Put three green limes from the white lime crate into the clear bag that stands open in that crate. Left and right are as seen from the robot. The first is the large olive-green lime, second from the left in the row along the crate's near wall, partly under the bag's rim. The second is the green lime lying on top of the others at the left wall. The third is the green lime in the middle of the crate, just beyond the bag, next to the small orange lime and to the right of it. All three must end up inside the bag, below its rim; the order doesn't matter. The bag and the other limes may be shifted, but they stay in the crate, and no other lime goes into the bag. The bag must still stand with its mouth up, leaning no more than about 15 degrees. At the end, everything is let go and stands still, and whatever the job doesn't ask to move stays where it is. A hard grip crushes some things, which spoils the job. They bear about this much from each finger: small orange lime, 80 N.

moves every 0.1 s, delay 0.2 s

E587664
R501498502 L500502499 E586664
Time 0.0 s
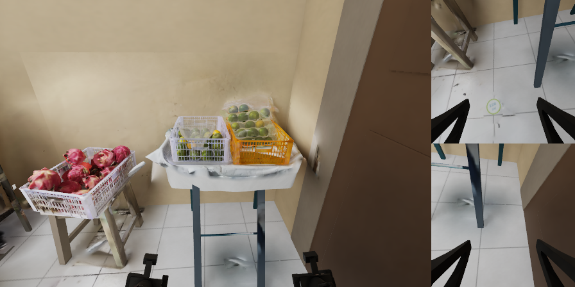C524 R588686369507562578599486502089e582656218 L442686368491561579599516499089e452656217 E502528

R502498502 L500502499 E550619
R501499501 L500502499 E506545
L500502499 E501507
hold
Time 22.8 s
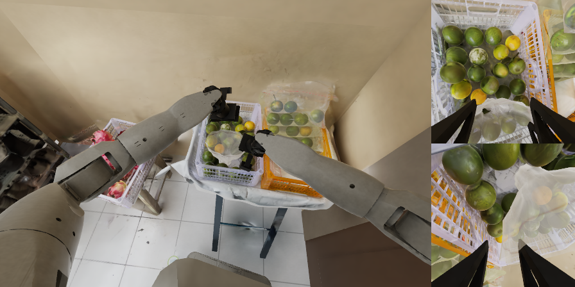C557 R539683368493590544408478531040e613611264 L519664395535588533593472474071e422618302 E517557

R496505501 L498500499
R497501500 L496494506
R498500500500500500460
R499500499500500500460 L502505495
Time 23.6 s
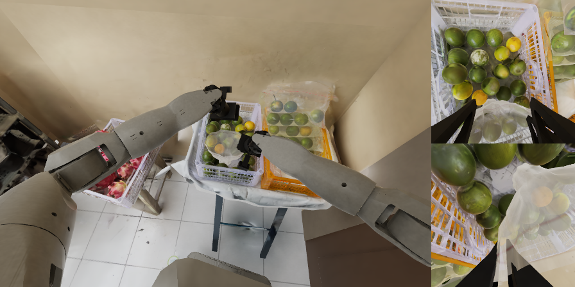C557 R537686370492589545408477531009e610612265 L519665395535588533593473474071e419613305 E517557

R500499497502500499492 L501505501498500500500
R500498495504500499492 L502512502497500501500
R501497492507500499492 L504523504494500502500
R501497489510500499492 L509530502492501502500e518493514
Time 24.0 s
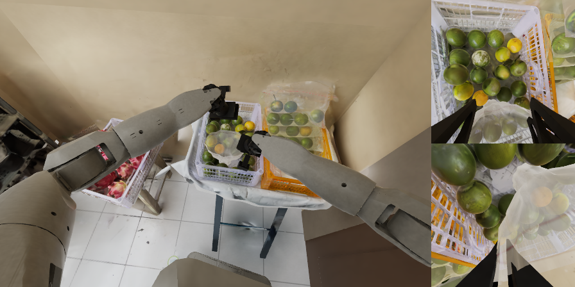C557 R536685369493588547407477529009e611613264 L517667397534589532593473476071e421612307 E517557

R502496488511501498492 L511532501491501501500e519491516
R502496488511501499492 L506525506493500502500
R501496491508500500492 L502521508493499503500
R503497494506500500492 L502525501492500503500
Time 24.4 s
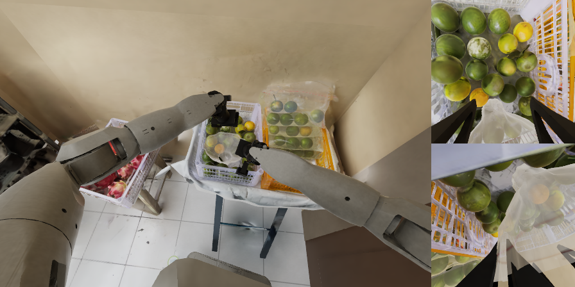C557 R536684366495582558407476526008e614614261 L519680396532592522594473478071e426611310 E517557

R502497497 L503529494491501503500e519494511
R502499499 L502530492491501504500e518492511
R502498501 L499518499494500504500
R502498501 L501506505497499502500
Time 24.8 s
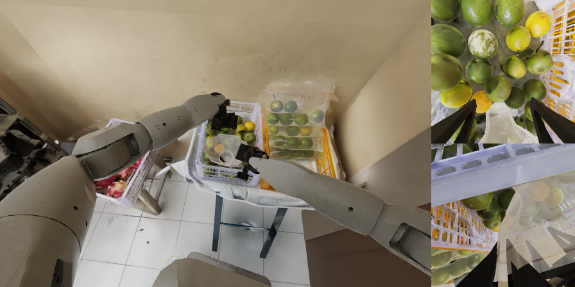C557 R536684363497577564406476525008e616615258 L518694395526596509595476481071e434610313 E517557

R501498501 L504501501
R502498501 L504501497e502494504
R502498501 L504500497e499494504
R501498501 L501498500
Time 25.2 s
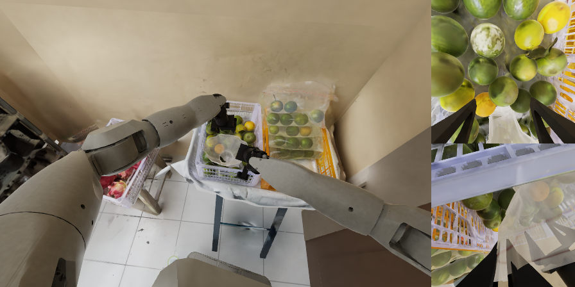C557 R536684363496577564406475525008e616615258 L518696396524597506596478483071e438609315 E517557

R501498501 L502496502
R500498501 L501497501
L501500499
R500498501
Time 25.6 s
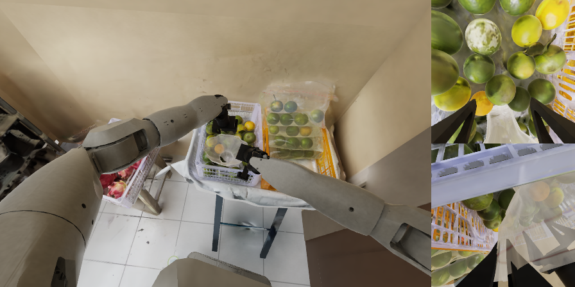C557 R536684363496577563406475525008e616614258 L519695396524597506596477483071e438609316 E517557

hold
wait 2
L501506498499500500500
L501513496497500501500
L500524493495500503500
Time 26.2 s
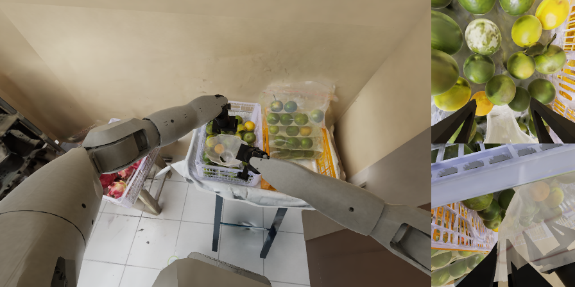C557 R536684363496577563406475525008e616614258 L519695396524597506596477483071e439609316 E517557

L505529489494501503500
L508523490496501502500e520499504
L507516492497501501500e514496505
L505506499
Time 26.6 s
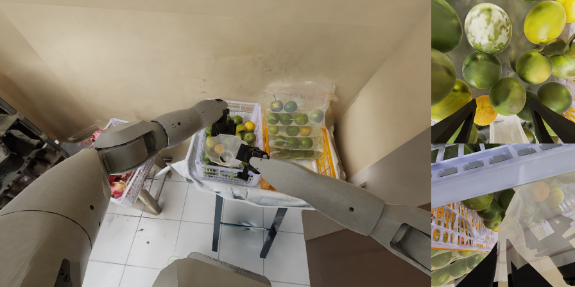C557 R536684363496577563406475525008e616614258 L518705394520598501597480484071e444610316 E517557

L503501505
L502502502
L499504499
L502502497
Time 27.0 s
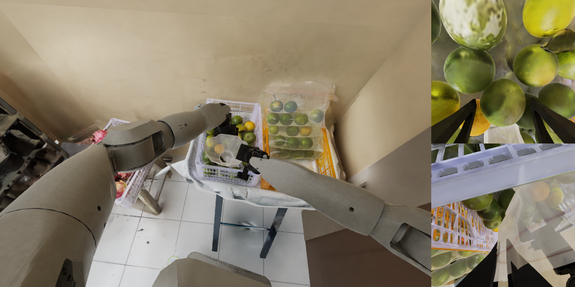C557 R536684363496577563406475525008e616614258 L520709393520598499597480484071e448610317 E517557

L503501497e501496503
L501500498499500500460e501495503
L501498500500500500460
L500496503500500500460
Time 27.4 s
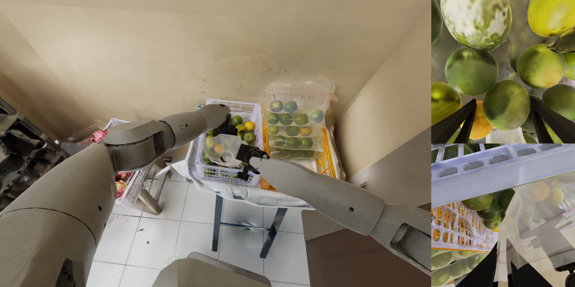C557 R536684363496577563406475525008e616614258 L520710392520598498597480484066e448609317 E517557

L500499500500500500460
L500499500500500500460
L499492502
L500485503501500500490
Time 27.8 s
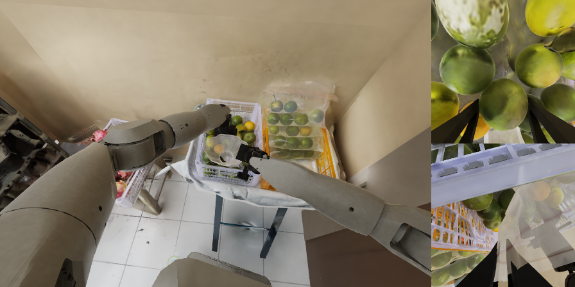C557 R536684363496577563406475525008e616614258 L520710392521598498597479484061e448609317 E517557

L501475506503500499490
L500467509504500497490
L498458513507500496490
R500499501499500500493 L496452515510499495490
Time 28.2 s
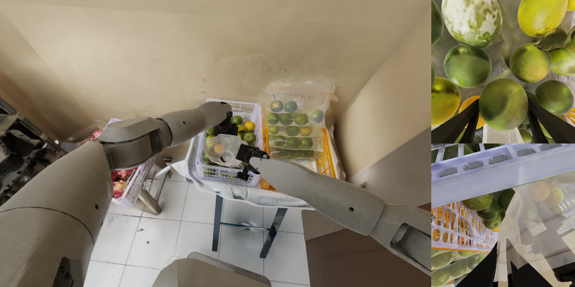C557 R536684363496577563406475525008e616614258 L521704393520598500596480483061e444607318 E517557

R501501504495500500493 L495449511512500494490
R500503505492500501493 L493448506512501495490
R500504508490500502493 L490448499513504497490
R499504510489500501493 L489447496514506497490
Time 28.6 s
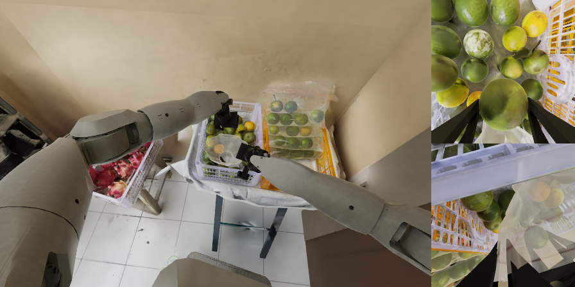C557 R537684365495580559407475526008e615614259 L521683398528595515595475479061e429601318 E517557

R499505510489500501493 L488460492510506499490
R499506509489499501493 L487474489506506500490
R500504506491499501493 L486486482503506503490
R500502504494500500493 L486491473502507505490
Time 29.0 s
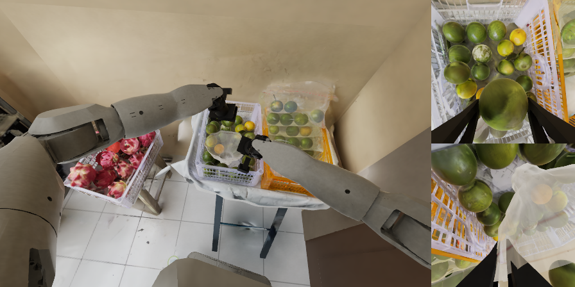C557 R537685369493587548407476529008e612612263 L517668396532591526592477469061e416595317 E517557

R500502501497500499493 L488493468501507506490
L487494468500506506490
L488497476500504505490e484484498
R499501498 L491498482500503503490e488484501
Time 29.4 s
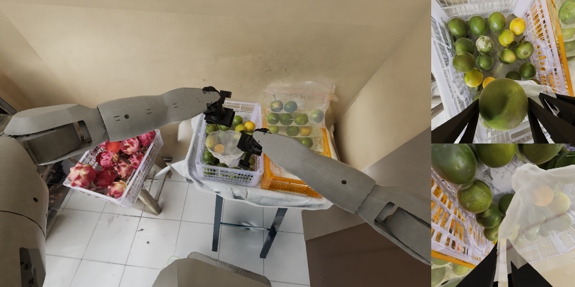C557 R537686371492590543408477531008e610612266 L513665386528592527590484460061e408592314 E517557

R499501498 L496495493
R500501498 L500492501
R500501499 L501495503
L500498500
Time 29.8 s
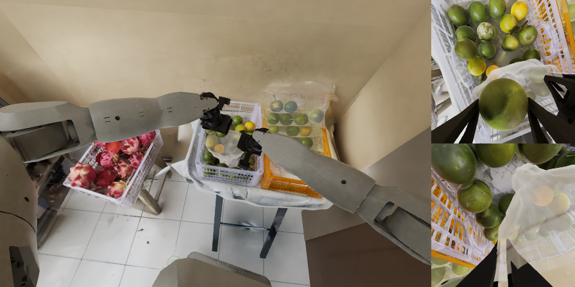C557 R537686371492590542408477531008e609612266 L509665379524594525589489456061e404588314 E517557

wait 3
L501506498499499501490
L502513496497499502490
L505526493495499504490
L508535491494500505490
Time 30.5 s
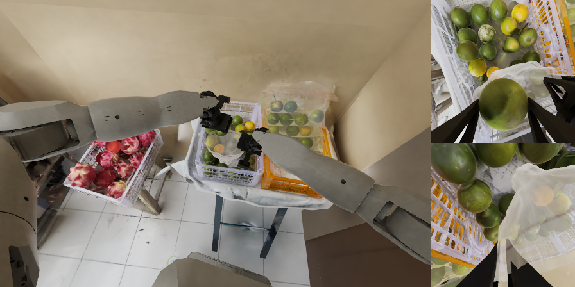C557 R537686371492590542407478531008e609612266 L509665380524594525590489457061e405589314 E517557

L511540487494500504490e522508508
L511540486494500503490e522508508
L512537492496501503490
L515533499498501502490
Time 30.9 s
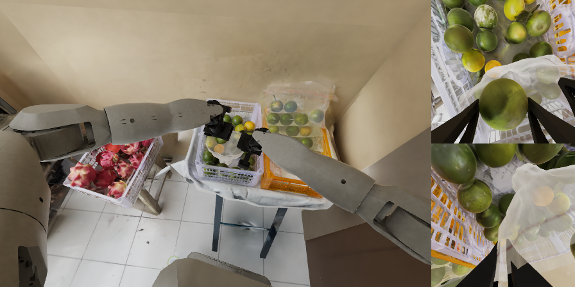C557 R537686371492590542407478531008e609612266 L510682374516597517591492460061e412593316 E517557

L514531495498502501490
L511530490497502501490
L506524491498501501490
L504516496
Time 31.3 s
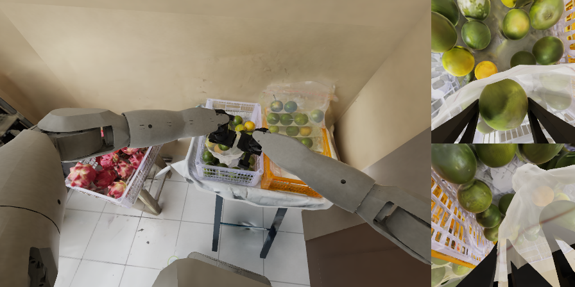C557 R537686371492590542407478531008e609612266 L515693375515598515591492459061e419597317 E517557

L504509497499501500490
L504505500e506498503
L503503499499501500514
L503499500500500500510
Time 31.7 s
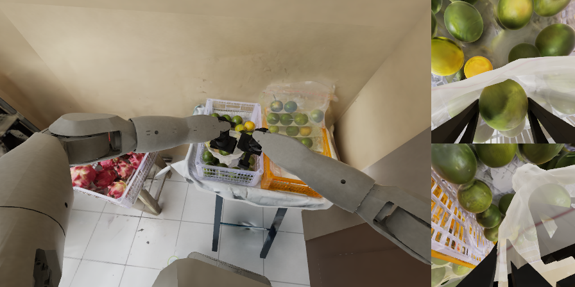C557 R537686371492590542407478531008e609612266 L515698374514598514591493459061e422599317 E517557

L503498501500500500509
L502498500
L502500498
L501501498
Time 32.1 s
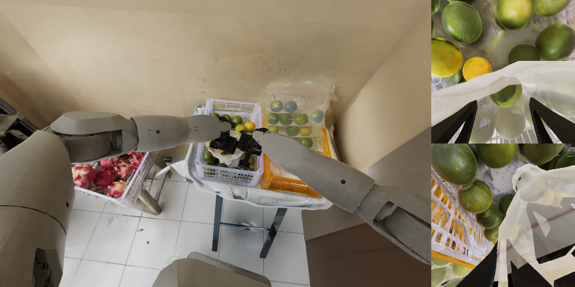C557 R537686371492590542408478531008e609612266 L515698374514598514591493458069e423599317 E517557

L500494499
L498486500501500500500
L495475503
L493467506502500499500
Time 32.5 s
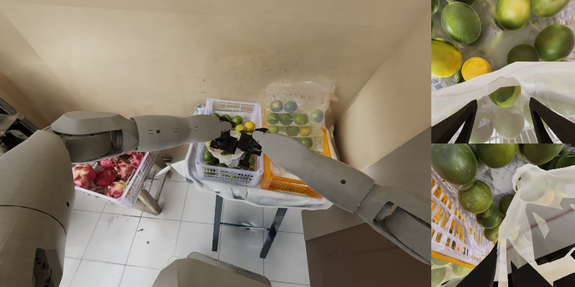C557 R537686371492590542408478531008e609612266 L516698373514598514591493458069e422598318 E517557

L487456512505502498500
L484448514507504497500
L483454516507507497500
L483463519507509497500
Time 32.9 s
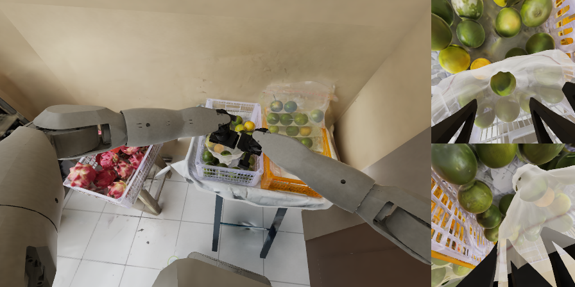C557 R537686370492590542408478531008e609612266 L514682375517597518589492455069e415592318 E517557

L484477523508517498500
L486486525510525499500
L486492528510528503507
L486493533510529505507
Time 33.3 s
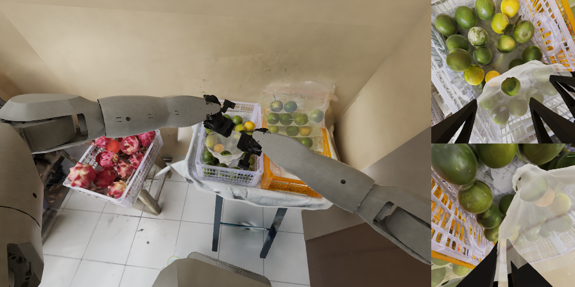C557 R537686370492590542408478531008e609612266 L511671382527593523577493437069e408585318 E517557

L487496540508530508500
L489500545505530511500
L495503543502530513500
L499505539500530513500e543497520
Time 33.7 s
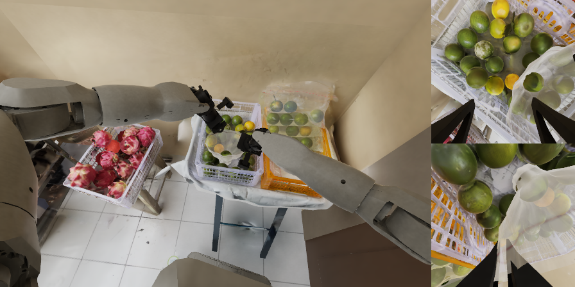C557 R537686370492590542408478531008e609612266 L504673392529594520547505412075e410578322 E517557

L500507534498528516500e550505518
L496518526495527520500e558508517
L492528514494522522500e558511513
L499525510495518519500e555516508
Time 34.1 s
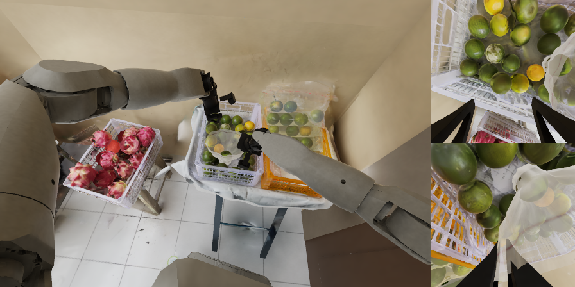C557 R537686370492590542408478531008e609612266 L503675406517598511509509401075e425575329 E517557

L504521507497511514500e545519502
L505523501498506510500
L502522495497503506500
L496518498499502505500
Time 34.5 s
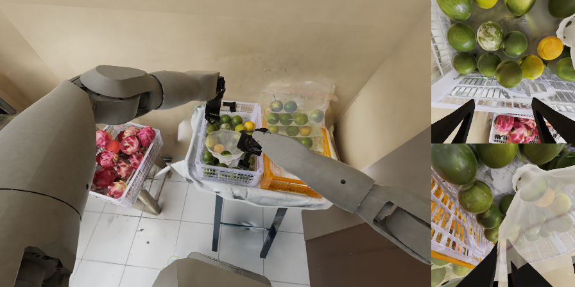C557 R537686370492590542408478531008e609612266 L501684410494600504487503401075e444580332 E517557

L496508500500501503500e505514495
L498503500e500511495
L498503497
L494504497
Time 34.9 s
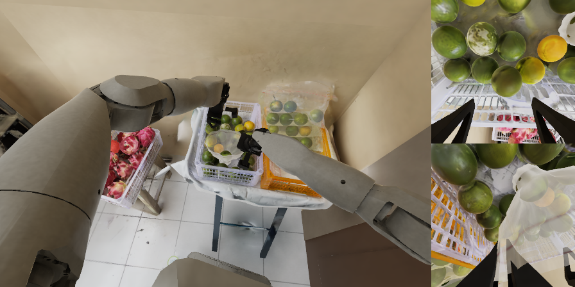C557 R537686370492590542408478531008e609612266 L502689410489599503483502401075e450585331 E517557

L495503498
L496501499
L497501499
L497500500
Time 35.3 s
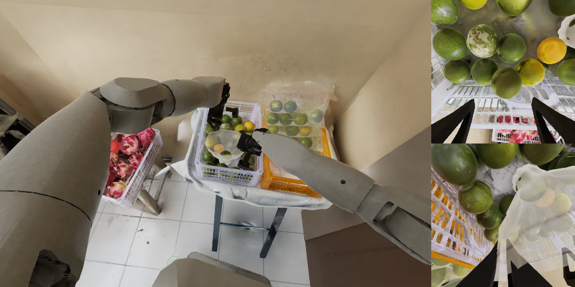C557 R537686370492590542408478531008e609612266 L502689410489599503483501401075e450586331 E517557

hold
hold
hold
hold
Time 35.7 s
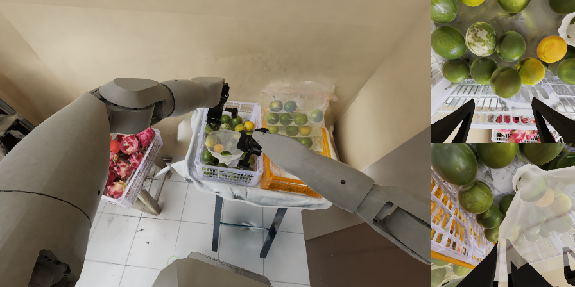C557 R537686370492590542408478531008e609612266 L501690409489599503483501401075e450586330 E517557

L498507499
L497515498
L496524497
L497529495e512529486
L503523494e512528486
L502520493498500499500
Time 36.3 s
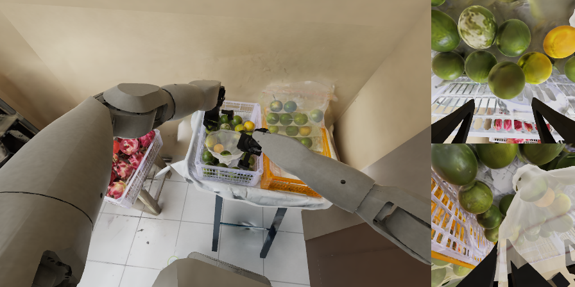C557 R537686370492590542408478531008e609612266 L497695411488599503485501401075e451590329 E517557

L501515493
L502507498
L504502501
L506500502e505508495
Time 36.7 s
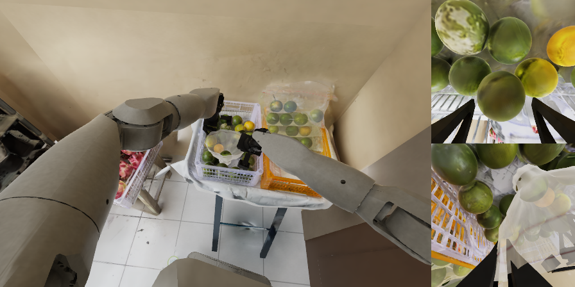C557 R537686370492590542408478531008e609612266 L496703408488599501486500401075e454597325 E517557

L506499501e504507495
L504503496
L502504494499501500460
L503501497500501500460
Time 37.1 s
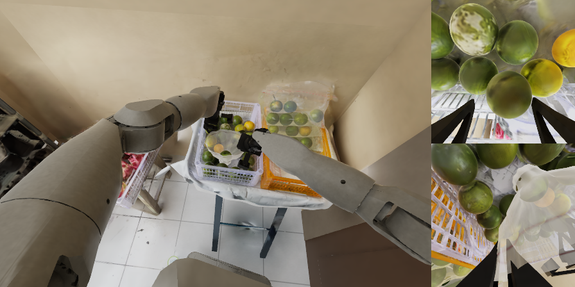C557 R537686370492590542408478531008e609612266 L497702410489599503486501401075e455599324 E517557

L503498500500500500460
L503498500500500500460
L502498500500500500460
L503499499500500500460
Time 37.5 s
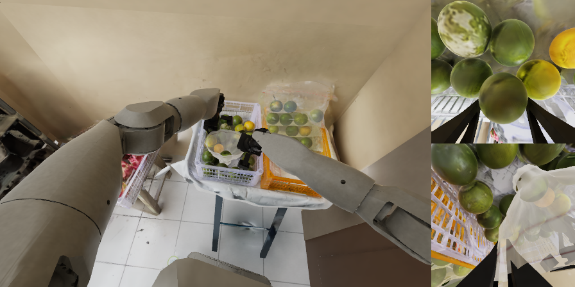C557 R537686370492590542408478531008e609612266 L497703409488599502485500401060e455600324 E517557

L503492500
L504484500
L505472500
L503463503501501499490
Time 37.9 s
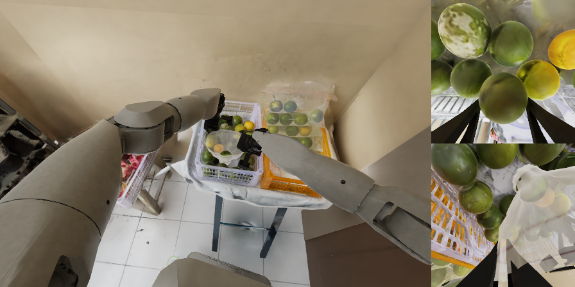C557 R537686370492590542408478531008e609612266 L498702408488599502485500401059e454599324 E517557

L500452506503508499490
L499446506504514499490e462476506
L500445504503520499490e465477505
L502452500501524499490
